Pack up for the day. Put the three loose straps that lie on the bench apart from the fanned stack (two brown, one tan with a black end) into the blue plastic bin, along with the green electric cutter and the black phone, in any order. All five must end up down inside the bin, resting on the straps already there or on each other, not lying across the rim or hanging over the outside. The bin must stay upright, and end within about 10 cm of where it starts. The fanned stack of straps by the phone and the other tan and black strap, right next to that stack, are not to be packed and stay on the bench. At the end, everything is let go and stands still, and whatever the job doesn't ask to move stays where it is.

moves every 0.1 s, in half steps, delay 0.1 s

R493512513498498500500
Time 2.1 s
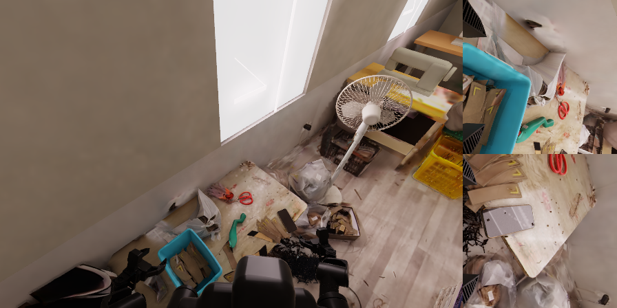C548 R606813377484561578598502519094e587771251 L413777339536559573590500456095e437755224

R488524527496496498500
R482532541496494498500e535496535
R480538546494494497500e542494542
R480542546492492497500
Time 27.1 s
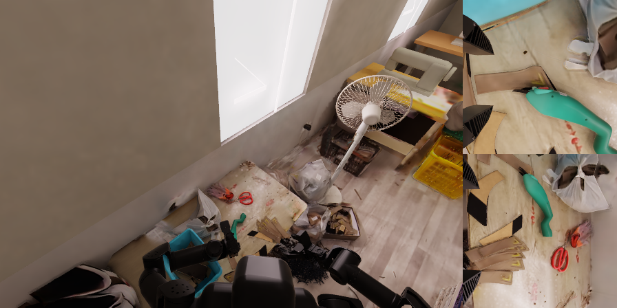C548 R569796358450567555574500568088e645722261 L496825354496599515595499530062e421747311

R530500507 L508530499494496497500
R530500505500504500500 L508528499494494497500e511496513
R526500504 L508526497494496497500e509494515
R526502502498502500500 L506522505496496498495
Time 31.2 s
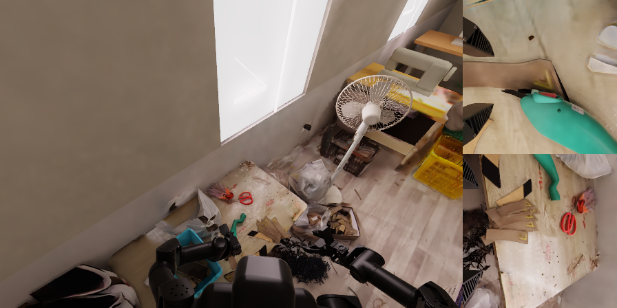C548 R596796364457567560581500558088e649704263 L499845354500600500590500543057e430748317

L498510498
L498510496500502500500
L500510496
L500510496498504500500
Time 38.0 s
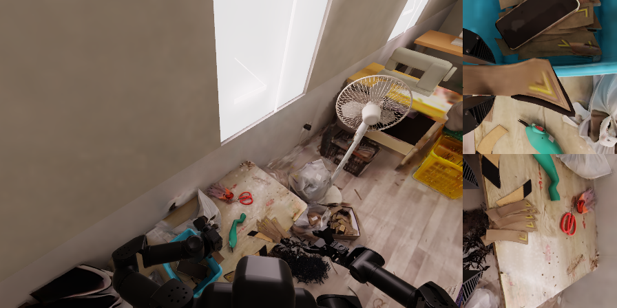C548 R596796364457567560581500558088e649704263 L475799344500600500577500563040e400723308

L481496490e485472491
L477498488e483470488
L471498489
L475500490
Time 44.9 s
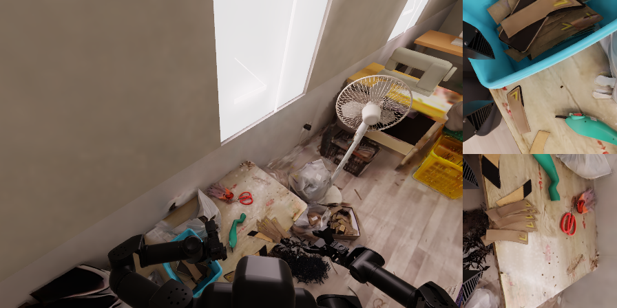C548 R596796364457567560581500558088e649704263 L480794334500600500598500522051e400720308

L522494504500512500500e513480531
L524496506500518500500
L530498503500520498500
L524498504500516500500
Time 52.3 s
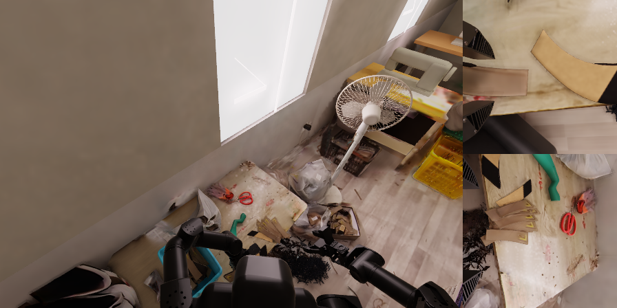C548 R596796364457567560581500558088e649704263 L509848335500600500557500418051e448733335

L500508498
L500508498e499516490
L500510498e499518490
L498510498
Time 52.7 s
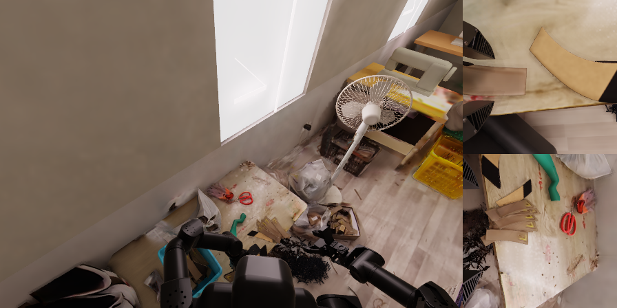C548 R596796364457567560581500558088e649704263 L509850335500600500556500417051e448734334

L498508500
L500508498
L500508498
L500508498
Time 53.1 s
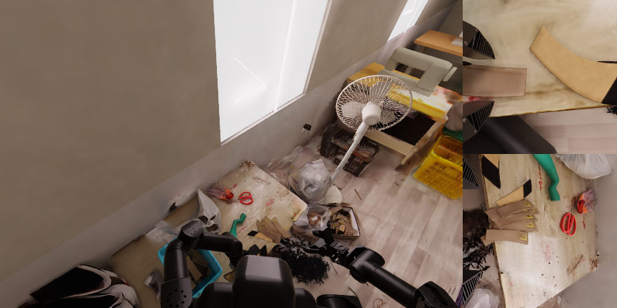C548 R596796364457567560581500558088e649704263 L509852335500600500557500418051e449736333

L500508498
L500508498
L500508498
L500508498
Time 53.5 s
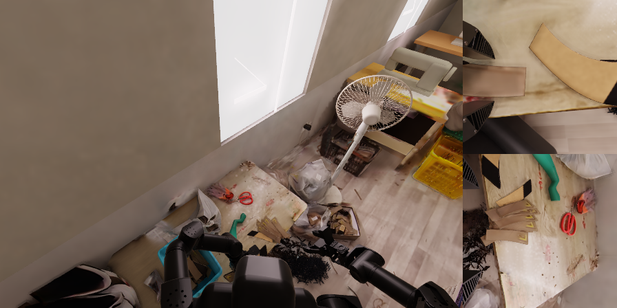C548 R596796364457567560581500558088e649704263 L509853335500600500557500418051e449736333

L502508498e501514492
L500506500e499514490
L500500500
L500500500
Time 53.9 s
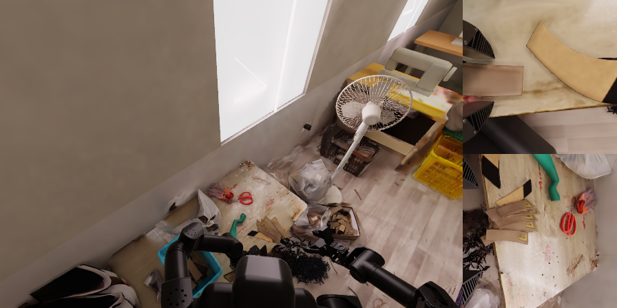C548 R596796364457567560581500558088e649704263 L509854335500600500557500418053e449738332

hold
hold
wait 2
L500498500500502500489
L500498500500502500489
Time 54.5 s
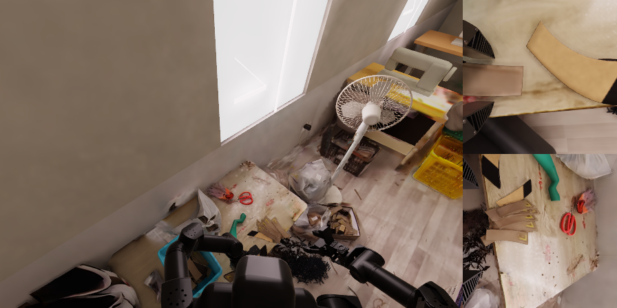C548 R596796364457567560581500558088e649704263 L509854335500600500557500418052e449738332

L500498498500500500484
L502500496500500500488
L501500494498500500460
L501502494498500500460
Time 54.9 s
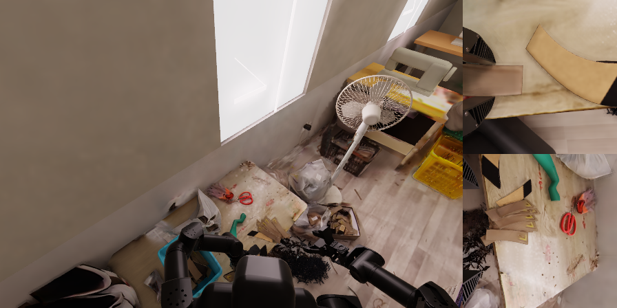C548 R596796364457567560581500558088e649704263 L509853336500600501557501418041e449738332

L501490494498500500460
L501480494500500500460
L502462500
L504450502
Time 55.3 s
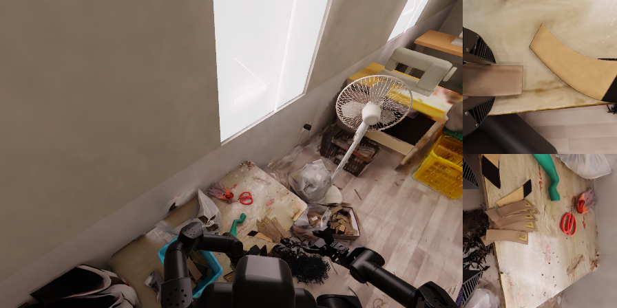C548 R596796364457567560581500558088e649704263 L509851334499600500557501418041e448737332

L506446505e476490502
L506446503e478492500
L506468499
L504488500
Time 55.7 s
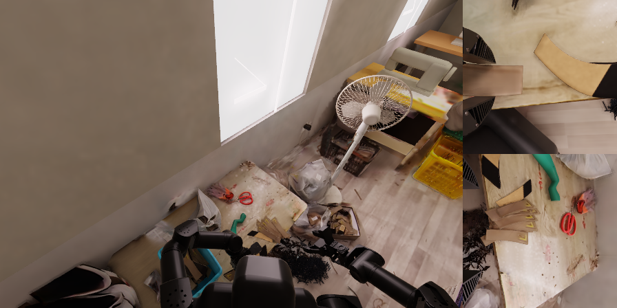C548 R596796364457567560581500558088e649704263 L510841335499600501557501418041e444735333

hold
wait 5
L502476500
L504452500
L510430503
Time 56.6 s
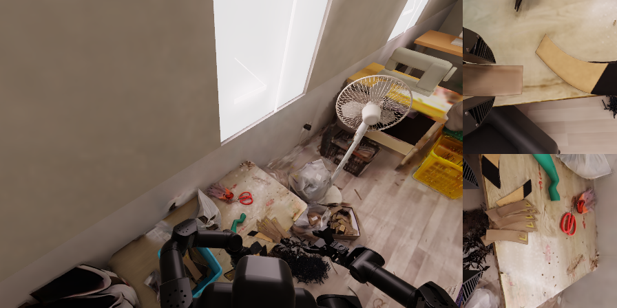C548 R596796364457567560581500558088e649704263 L510837334499600500557501418041e443733333

L510420503
L510418505500502498490
L508418505e483474507
L502416504e482474504
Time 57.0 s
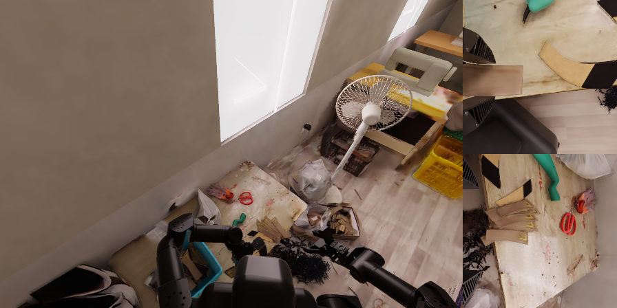C548 R596796364457567560581500558088e649704263 L511821334500600500557500418041e440726336

L500418502
L482424504
L465428507
L463454507
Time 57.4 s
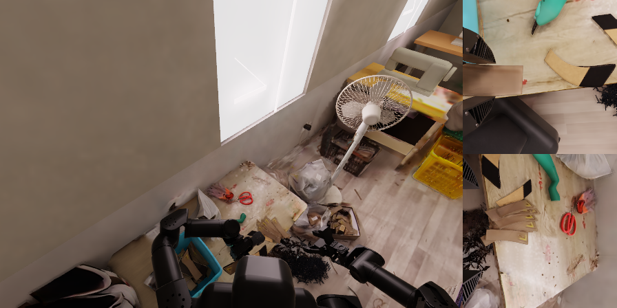C548 R596796364457567560581500558088e649704263 L509804334500600500556500417041e436720336

L471478506
L474490500
L476488500498502498490
L480488500
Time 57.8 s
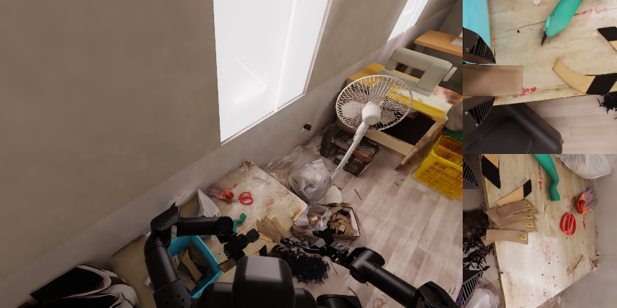C548 R596796364457567560581500558088e649704263 L503800335500600500556500417041e429716335

L478494504
L474498502
L472498502
L472498502
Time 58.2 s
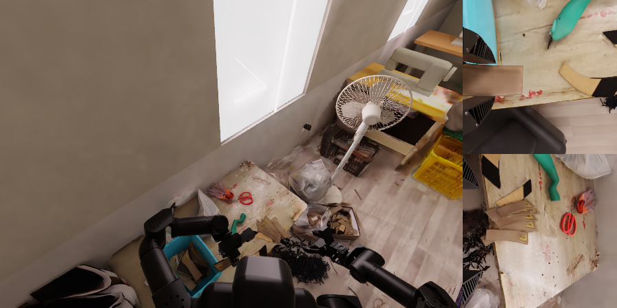C548 R596796364457567560581500558088e649704263 L497798335501600499556499417041e424714333

L476498502
L476498502
L476500502
L472500502
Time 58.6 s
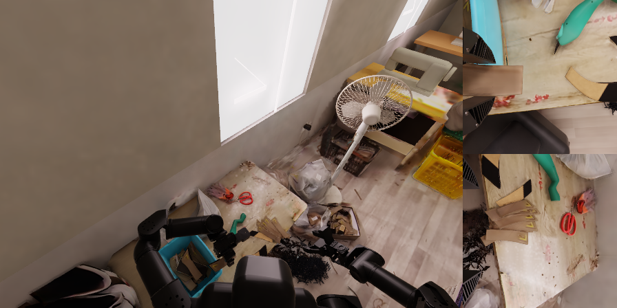C548 R596796364457567560581500558088e649704263 L492798336501600499556499417041e419714330

L472500500
L476502500
L476502500
L474502500
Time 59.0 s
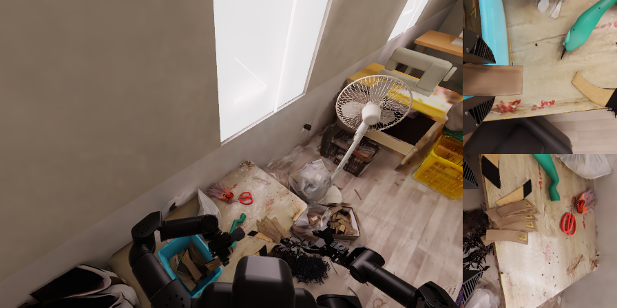C548 R596796364457567560581500558088e649704263 L487797336501600500556499417041e416713328

L472502500
L472502500
L476502500
L476502500
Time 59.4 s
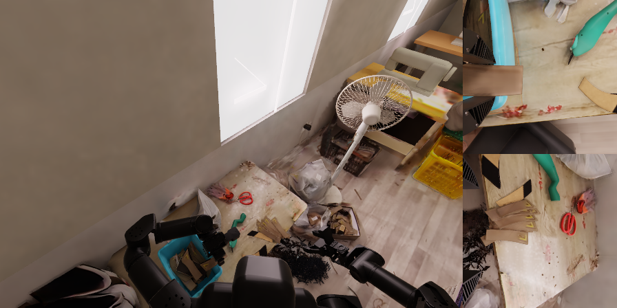C548 R596796364457567560581500558088e649704263 L480798336501600500556499417041e411712324

L474502500
L472502500
L472500500
L476500500
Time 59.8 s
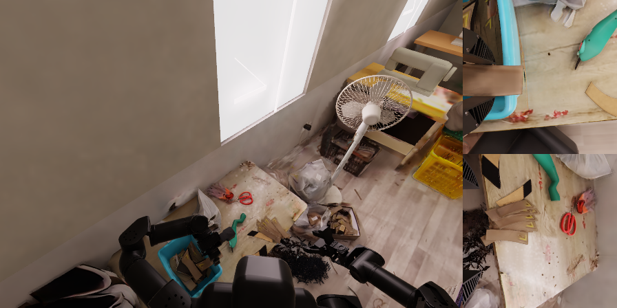C548 R596796364457567560581500558088e649704263 L475798337501600500556499417041e407712321

L476504500e487486491
L474506500500502500490e487486489
L472502504
L472502502
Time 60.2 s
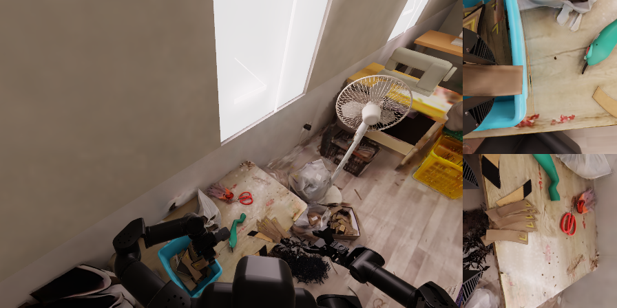C548 R596796364457567560581500558088e649704263 L469798337501600500555499416041e404710318

L476504500
L476508498
L476512500
L474512500
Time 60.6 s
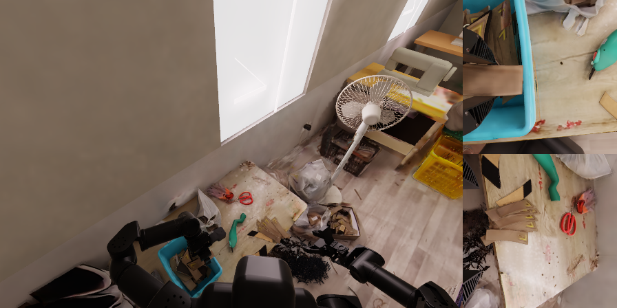C548 R596796364457567560581500558088e649704263 L464799337501600500555499416041e401709314

L474512498e489488487
L478510498e491486491
L480514502
L482518502
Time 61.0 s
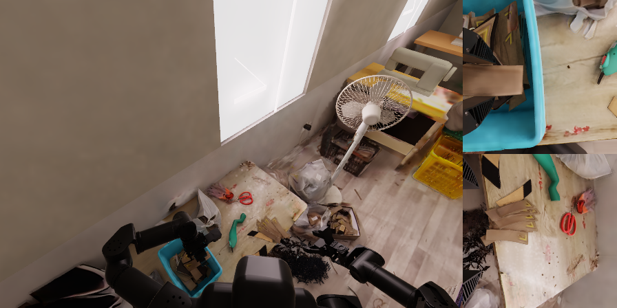C548 R596796364457567560581500558088e649704263 L459801337501600500555499416041e399708311

L480522496
L480522498
L484518499
L488520499
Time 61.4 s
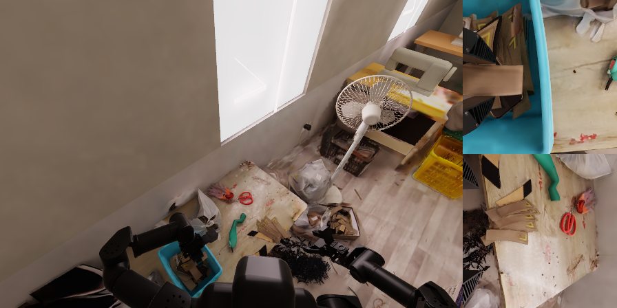C548 R596796364457567560581500558088e649704263 L454805338501600500555500416041e397709308

L490524499e498496498
L488528495e498496500
L486526499
L488524499
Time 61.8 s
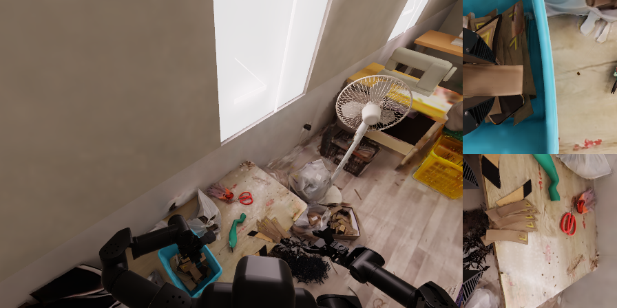C548 R596796364457567560581500558088e649704263 L452810338501600500555499416041e396709307

L490526499
L490530497
L492532497
L492532497
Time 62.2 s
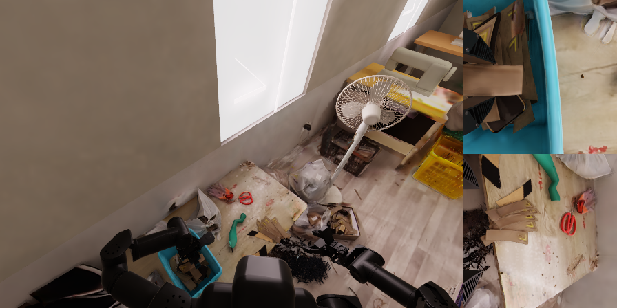C548 R596796364457567560581500558088e649704263 L450814338501600500555500416041e396710307

L496524498
L496524496
L496530498
L496526498
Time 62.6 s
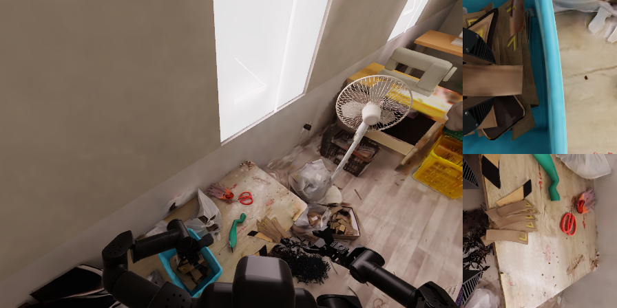C548 R596796364457567560581500558088e649704263 L449820338501600500555500416041e396711307

L498520498
L500516500
L500512498500500500514
L500506498500500500513
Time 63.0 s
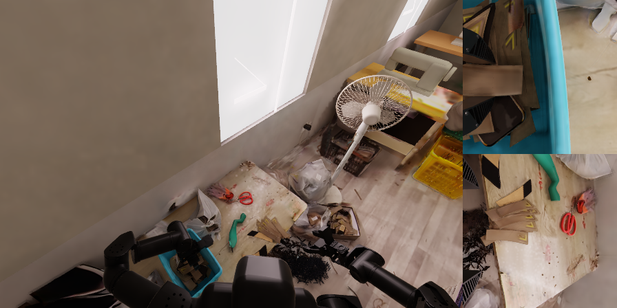C548 R596796364457567560581500558088e649704263 L448823338501600500555500416041e397713307

L500504500500502500511
L500502500500502500505
hold
hold
